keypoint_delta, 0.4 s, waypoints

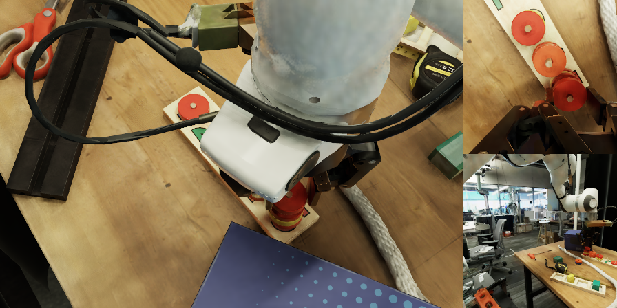R 59 506 224, 0 100 1, 100 0 10, 36. Camera 571, 0 88 47, 100 0 0

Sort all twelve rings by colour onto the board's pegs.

R491473510536500502466500495
